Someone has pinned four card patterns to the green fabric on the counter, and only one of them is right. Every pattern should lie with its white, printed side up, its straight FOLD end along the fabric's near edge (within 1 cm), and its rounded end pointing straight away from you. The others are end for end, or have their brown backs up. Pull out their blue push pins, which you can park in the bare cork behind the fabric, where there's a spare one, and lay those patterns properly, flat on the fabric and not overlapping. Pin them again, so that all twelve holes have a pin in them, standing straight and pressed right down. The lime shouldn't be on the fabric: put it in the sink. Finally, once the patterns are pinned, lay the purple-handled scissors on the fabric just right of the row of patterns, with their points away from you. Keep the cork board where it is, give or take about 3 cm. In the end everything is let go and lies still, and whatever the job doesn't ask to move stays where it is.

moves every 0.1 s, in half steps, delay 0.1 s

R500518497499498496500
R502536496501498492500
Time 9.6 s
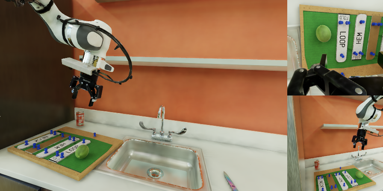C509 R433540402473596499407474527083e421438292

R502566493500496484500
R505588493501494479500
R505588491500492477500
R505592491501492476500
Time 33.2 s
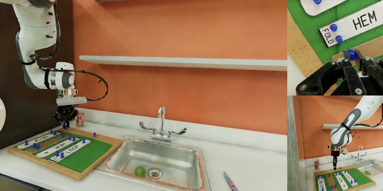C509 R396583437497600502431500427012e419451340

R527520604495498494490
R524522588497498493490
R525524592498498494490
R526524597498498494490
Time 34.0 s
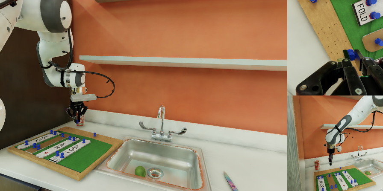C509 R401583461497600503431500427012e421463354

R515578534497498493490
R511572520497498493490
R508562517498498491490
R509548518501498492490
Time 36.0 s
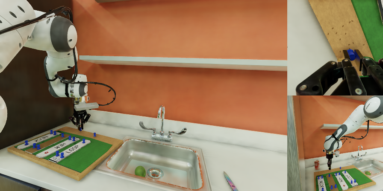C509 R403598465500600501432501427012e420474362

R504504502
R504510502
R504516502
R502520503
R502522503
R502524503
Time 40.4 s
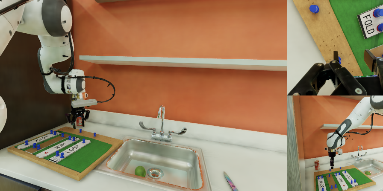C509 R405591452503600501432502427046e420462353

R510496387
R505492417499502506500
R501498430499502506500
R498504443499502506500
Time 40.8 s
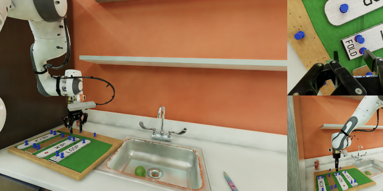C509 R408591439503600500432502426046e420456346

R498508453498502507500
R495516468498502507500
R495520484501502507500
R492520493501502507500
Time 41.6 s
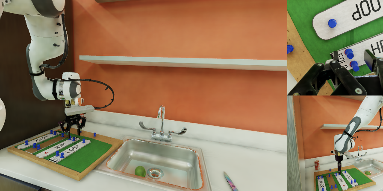C509 R408595433503600500432502426046e421455344

R494528505
R497522505
R497516505
R498512507
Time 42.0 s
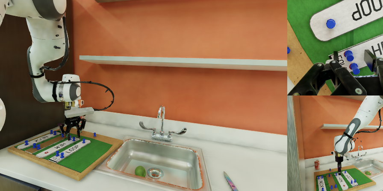C509 R408598433502600500432501426046e421456346

R498508507
R498508507
R498508507
R497506505
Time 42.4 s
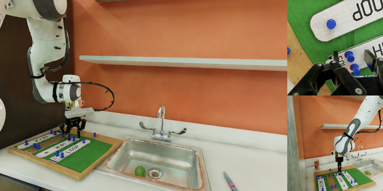C509 R408598433502600500432501427046e421456346

R494504505
R492502506
R494500505
R497498502
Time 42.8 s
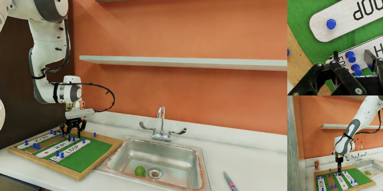C509 R408599434501600500431500428046e421457347

hold
hold
hold
hold
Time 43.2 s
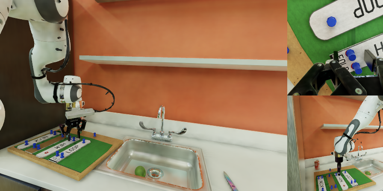C509 R407599434500600500431500427046e421457347

hold
hold
R500500497500500500460
R500500497500500500460
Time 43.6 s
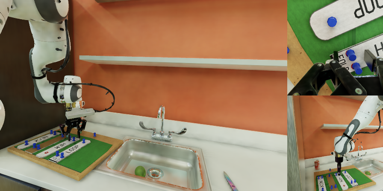C509 R408599434500600500432500427043e421457347

R500500497500500500460
R500500497500500500466
R500500497500500500475
R500500497500500500483
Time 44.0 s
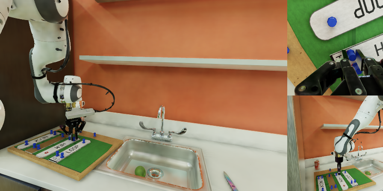C509 R408599434500600500432500427012e421457347

R500500497500500500487
R500500497500500500487
R500500497500500500487
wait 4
R500486497
R500472497
R500456497
R500440497
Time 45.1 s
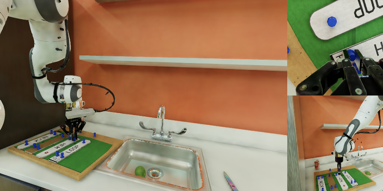C509 R407598434500600500432500427012e421456346

R500430497
R502426496
R505432509
R507444522
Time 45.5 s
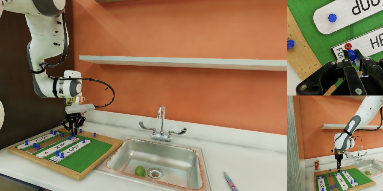C509 R407590435500600501432501427012e421454343

R512462550
R513476577
R515488596
R515500608
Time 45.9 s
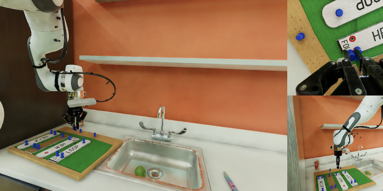C509 R408585440500600502432501427012e421453343

R517508614
R517512612
R517524599498500497490
R516536584
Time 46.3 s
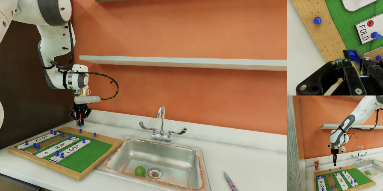C509 R410585455498600502431500427012e423460351

R514550556
R510558535
R510552522498498494490
R511540520499498493490
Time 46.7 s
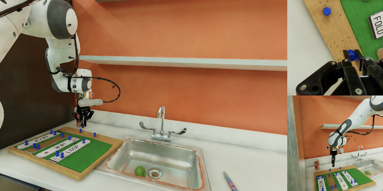C509 R410592459497600500431498428012e424466356

R510528522502498493490
R512520524504498492490
R510514525504498492490
R510510522504498492490
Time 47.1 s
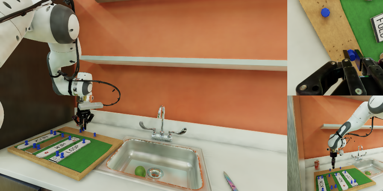C509 R410595459497600499431497428012e424468358

R510508522504498492490
R510508522504498492490
R510508522504498492490
R510508522504498492490
R509508521504498492490
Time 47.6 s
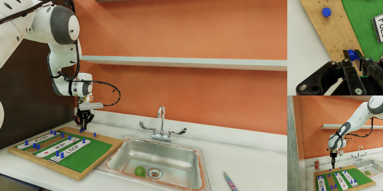C509 R410595460497600499431498427012e424469359

R505508516503500495490
R502506509
R501504504
hold
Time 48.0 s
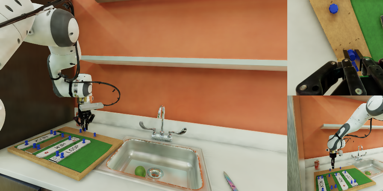C509 R411597462500600501433501426012e423470360

hold
R500500497
hold
R500504497
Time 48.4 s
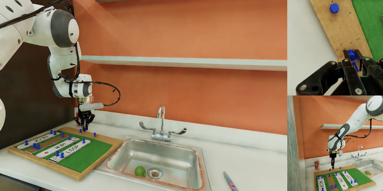C509 R411597463500600501432501427012e423471360

R500508497
R500514497
R500518500
R500520500
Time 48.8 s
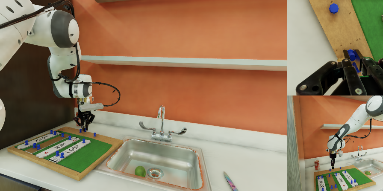C509 R411598462500600501432501427012e423471360

R501520502
R501522502
R501524502
R501520502
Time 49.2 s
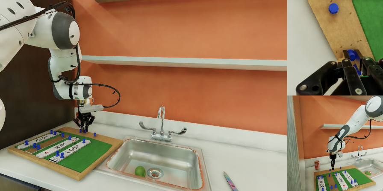C509 R411600462500600501432501427012e423472361

R501514502
R501512502
R501512502
R501512502
R501512502
R501512502
R501512502
R501512502
R501512502
R501512502
R501512502
R501512502
R500506500
R500500500
R502500499500500500533
R502500499500500500533
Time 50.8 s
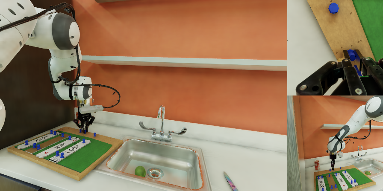C509 R411601462500600501432501427013e423473361

R502500499500500500533
R499496498500500500524
R499492498500500500516
R497490500500500500508
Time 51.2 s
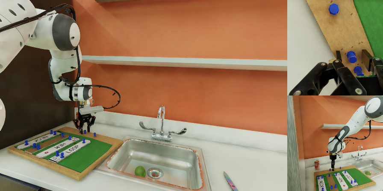C509 R411602462500600501432501427045e423473362

R499492498
R500494497
R499494496
R501494494
R501496494
R501496494
R501496494
R501474494
R501454494
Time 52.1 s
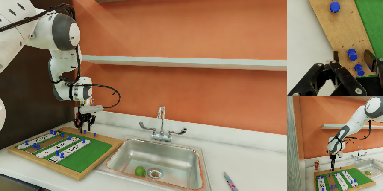C509 R411601463500600502432502427046e422472361

R489442468
R478438441
R473448427
R466468407494500502500
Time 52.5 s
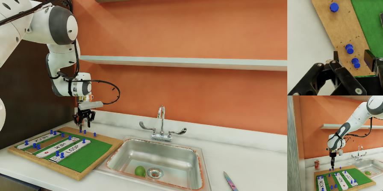C509 R410593461501600503432503427046e422467357

R463482396494500502500
R460494389
R466498409
R466502419
